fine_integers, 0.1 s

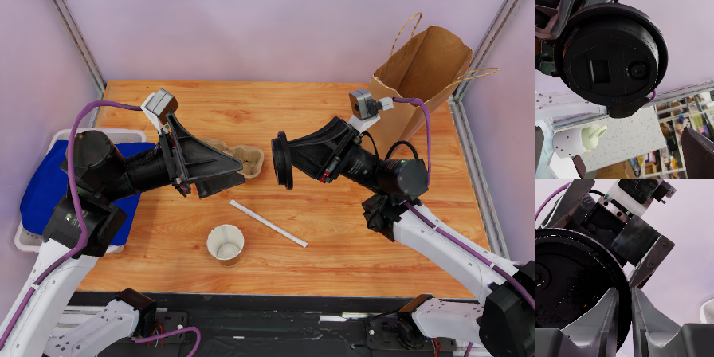R 207 -5 438, 17 85 50, 81 17 -56, 11. L 152 72 458, 32 -94 6, -32 -4 95, 86. Camera -162 11 959, 51 2 -86, 2 -100 0
20654,-540,43761,-10288,-3623,-9629,1073,15226,7214,45814,15291,95,5185,8580

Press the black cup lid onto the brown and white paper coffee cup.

20654,-540,43761,-10303,-3636,-9625,0,16387,4291,45794,15093,-213,4977,8580
